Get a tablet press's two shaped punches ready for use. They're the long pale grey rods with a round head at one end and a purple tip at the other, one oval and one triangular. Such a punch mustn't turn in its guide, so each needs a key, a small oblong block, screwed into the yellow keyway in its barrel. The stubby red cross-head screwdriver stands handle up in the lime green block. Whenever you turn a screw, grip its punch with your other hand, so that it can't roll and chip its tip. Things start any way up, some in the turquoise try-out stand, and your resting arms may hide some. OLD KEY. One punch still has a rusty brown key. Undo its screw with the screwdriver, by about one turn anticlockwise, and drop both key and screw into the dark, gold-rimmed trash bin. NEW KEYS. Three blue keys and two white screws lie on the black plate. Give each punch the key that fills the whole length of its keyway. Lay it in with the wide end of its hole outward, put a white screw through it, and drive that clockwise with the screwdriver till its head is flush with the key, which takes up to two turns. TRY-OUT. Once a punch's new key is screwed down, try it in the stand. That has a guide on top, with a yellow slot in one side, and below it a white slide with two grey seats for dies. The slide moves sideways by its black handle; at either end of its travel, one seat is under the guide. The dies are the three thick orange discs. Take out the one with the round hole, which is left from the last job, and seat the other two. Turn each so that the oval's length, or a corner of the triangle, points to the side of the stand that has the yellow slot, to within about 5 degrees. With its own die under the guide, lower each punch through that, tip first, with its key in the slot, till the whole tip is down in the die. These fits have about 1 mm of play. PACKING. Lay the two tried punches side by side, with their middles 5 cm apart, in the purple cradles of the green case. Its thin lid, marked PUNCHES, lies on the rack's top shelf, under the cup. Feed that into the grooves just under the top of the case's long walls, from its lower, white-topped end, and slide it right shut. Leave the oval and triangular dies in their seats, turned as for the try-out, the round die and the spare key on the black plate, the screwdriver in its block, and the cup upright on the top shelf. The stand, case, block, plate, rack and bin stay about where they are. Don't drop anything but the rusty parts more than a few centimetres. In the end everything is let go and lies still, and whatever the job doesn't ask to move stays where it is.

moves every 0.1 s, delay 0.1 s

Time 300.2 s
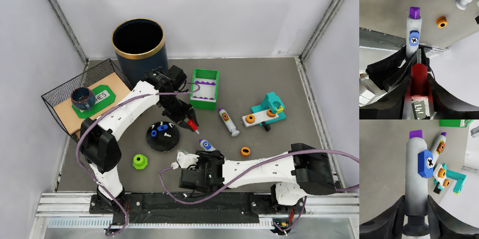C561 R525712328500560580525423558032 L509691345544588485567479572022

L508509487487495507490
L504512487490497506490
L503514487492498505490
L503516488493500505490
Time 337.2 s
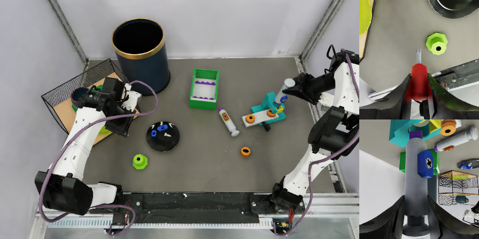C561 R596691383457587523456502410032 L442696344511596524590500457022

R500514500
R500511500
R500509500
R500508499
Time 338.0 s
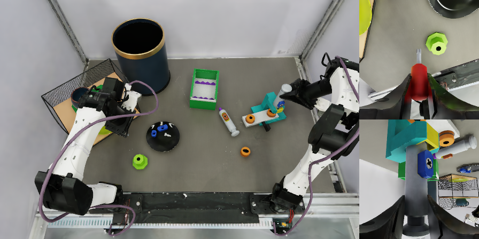C561 R596698383456587522456501410032 L442696344511596524590500457022

R499497499
R499497499
R499497499
R499497499
R500498500
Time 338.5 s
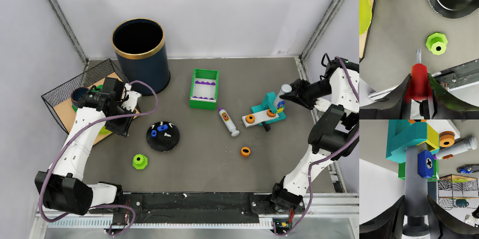C561 R596697383457587523456502410032 L442696344511596524590500457022

hold
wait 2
R500506500
R500510500
R500515500
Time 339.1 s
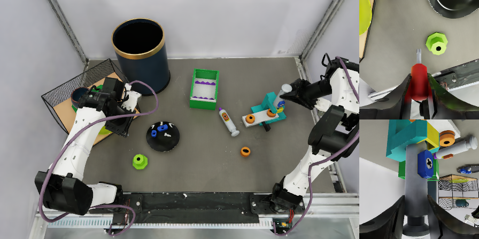C561 R596698383457587523456502410032 L442696344511596524590500457022

R501516501
R501515501
R501513501
R501512501
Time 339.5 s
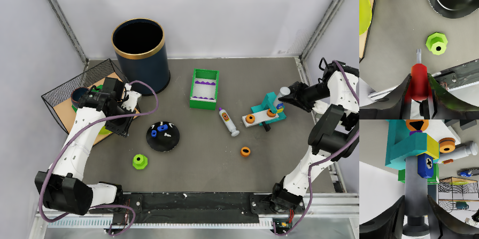C561 R596702383457587523456502410032 L442696344511596524590500457022

R500511501
R500511501
R500512501
R501510501
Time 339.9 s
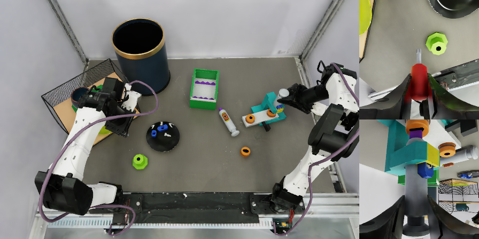C561 R596705383457587524456503410032 L442696344511596524590500457022

R501507501
R501504501
R500504500
R500504500
R500504500
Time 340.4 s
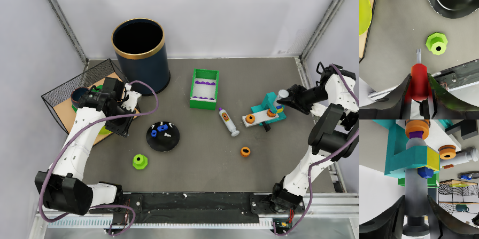C561 R596706383457587524456503410032 L442696344511596524590500457022

R501503500
R501502500
R500502500
R500502500
R500502501
R500502500
R500502501
R500502501
R500502500
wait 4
R500503500
R500506500
R500508500
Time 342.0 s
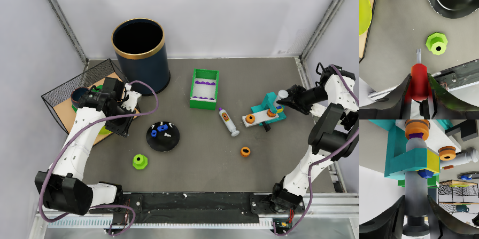C561 R596707383457587523456502410032 L442696344511596524590500457022

R500510500
R500510500
R500509500
R500506500
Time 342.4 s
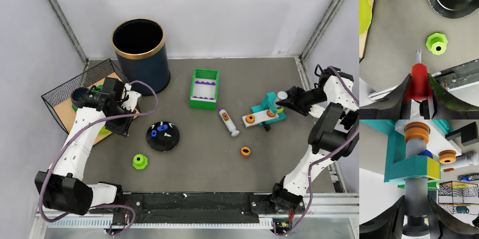C561 R596709383457587523456502410032 L442696344511596524590500457022

R500505499
R500505499
R500505499
R500505499
R500505499
R500505499
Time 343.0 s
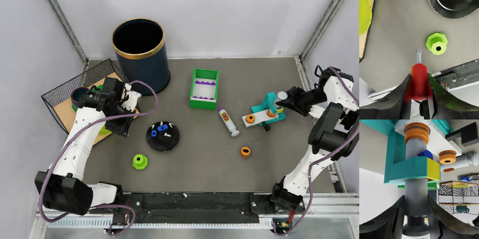C561 R596709383456587524455502410032 L442696344511596524590500457022

R501505499
R501504499
R501504499
R501505499
R501504499
R501504499
R500502500499501500490
R499500500499502501490
R499500500499502500514
R500500500499502500508
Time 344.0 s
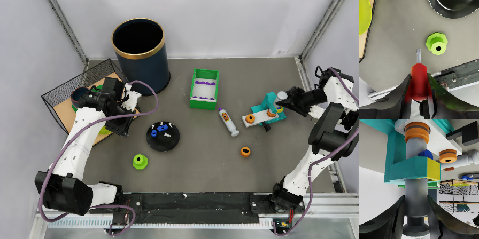C561 R596710383456586525455503411037 L442696344511596524590500457022

R500500500499502500507
R499497499
R498496498497502501500
R497496497497502502500
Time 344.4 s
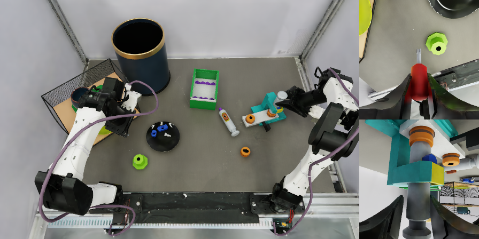C561 R597710384457586526455505411039 L442696344511596524590500457022

R498496497497502502500
R498496497
R498496498
R498496499502503507500
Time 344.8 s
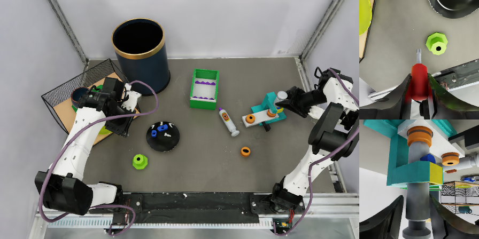C561 R597711383457587525454502411039 L442696344511596524590500457022

R498495501507505512500
R498496502511507518500
R498495503514509520500
R500490506517510521500
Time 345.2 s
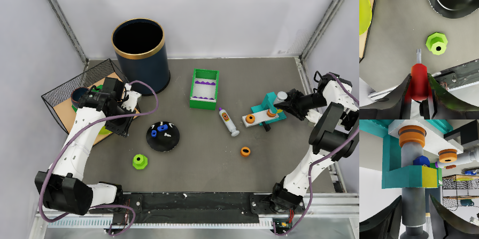C561 R596713382447580529449498414039 L442696344511596524590500457022

R498487507519510520500
R498485507516507515500
R498485506513504510500
R499485506510501505500
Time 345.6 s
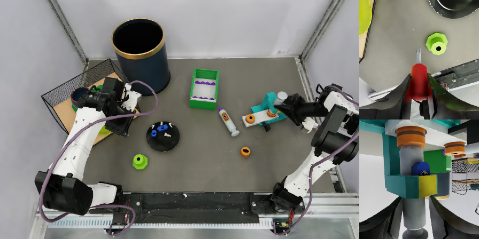C561 R595713383440568541441497419039 L442696344511596524590500457022

R500486505509500503500
R499488503507500502500
R500489502507500502500
R499491502506500501500
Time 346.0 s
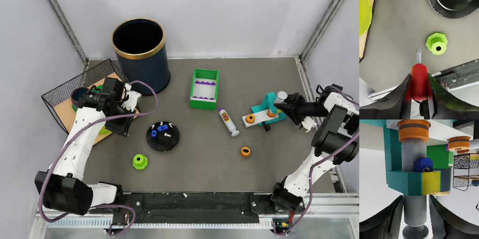C561 R595711384438565544442500419039 L442696344511596524590500457022

R500493501504500501500
R501497501
hold
hold
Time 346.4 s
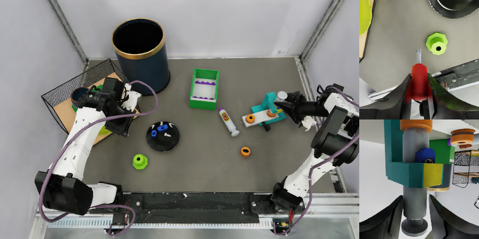C561 R595709384438563547442502419039 L442696344511596524590500457022

hold
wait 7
R500502499499500499461
R500502499499500499461
R500502499499500499469
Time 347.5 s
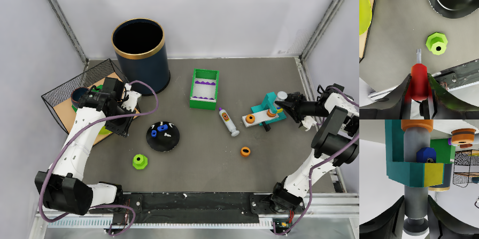C561 R595709384438563547441502419032 L442696344511596524590500457022

R500502499499500499469
R500502499499500499469
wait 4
R500496499
R500491499
R500485499
R501480499
R501474500
R500469500
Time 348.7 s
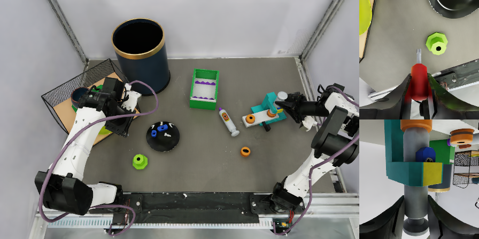C561 R595709383439565545441500419032 L442696344511596524590500457022

R499464501
R498461502504500501490
R498458502505500502490
R497457502505500502490
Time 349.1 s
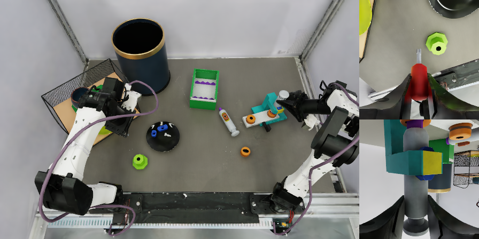C561 R596705383440567544441499419032 L442696344511596524590500457022

R497458502505499502490
R497459502505499502490
R497460502505500502490
R497460502506500502490
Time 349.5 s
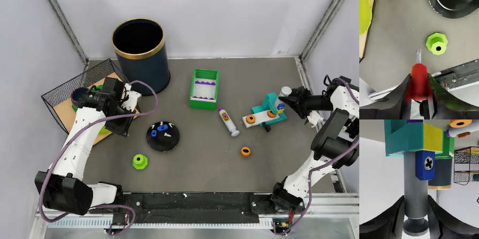C561 R596699383440567543441499419032 L442696344511596524590500457022

R497459502506500502490
R497458502506499502490
R491457504506495498490
R485456506507491493490
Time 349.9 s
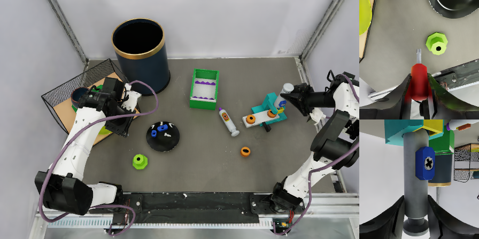C561 R596693383440567543441499419032 L442696344511596524590500457022

R478463508508486488490
R471473508508481484490
R468483509508478483490
R469490508507478482490
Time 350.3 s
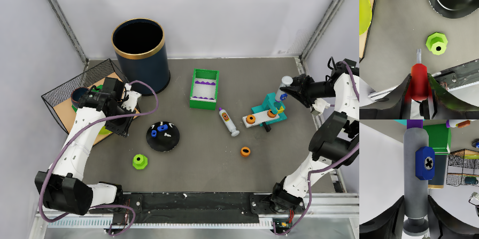C561 R590685385445574539453511412032 L442696344511596524590500457022

R474496509507479483490
R477498509507481484490
R481497509507484487490
R487495508506488491490
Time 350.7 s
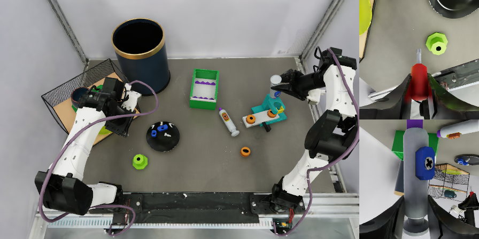C561 R583686387452582531473520406032 L442696344511596524590500457022

R489494508506490493490
R489494508506491494490
R487494509506490494490
R485493509506489494490
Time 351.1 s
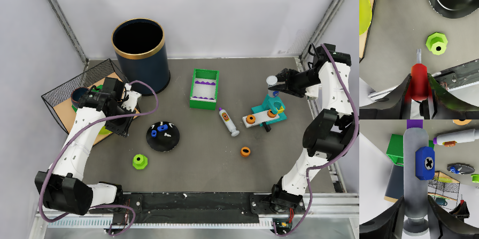C561 R582687388456585529481522404032 L442696344511596524590500457022

R485493510506489494490
R487493509506491495490
R490493508506493497490
R492492507505495499490
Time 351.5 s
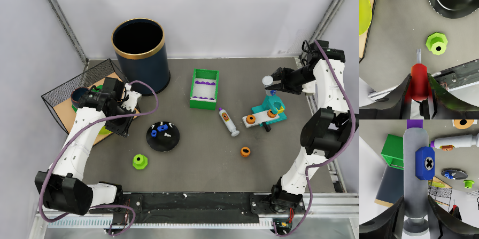C561 R579688388460588527489524404032 L442696344511596524590500457022

R494491507505496500490
R494490507505497501490
R493490507505497501490
R493490508505497501490
